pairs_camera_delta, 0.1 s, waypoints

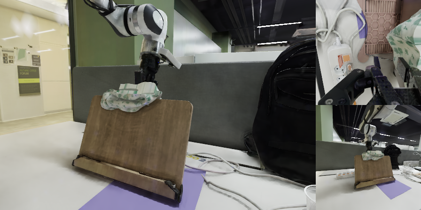R -54 -23 702, -16 98 -13, -45 -19 -87, 34. Camera 315, 2 -99 -13

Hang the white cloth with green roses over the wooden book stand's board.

position x=+5 y=-24 z=+2 rotation rx=-0.5 ry=+0.1 rz=-0.1 grip=-1
